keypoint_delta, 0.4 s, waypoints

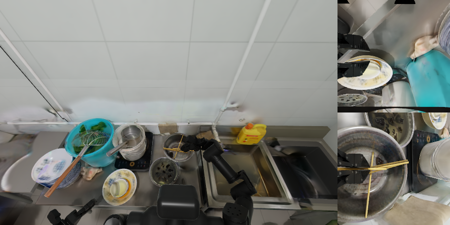R 114 1056 576, -59 78 20, 18 -12 98, 5. L -481 1038 188, 25 70 67, 56 -67 48, 25. Camera 1163, 0 73 68, 100 0 0

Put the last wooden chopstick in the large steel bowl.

R502503500497502487502499512 L500500500502497502497503498
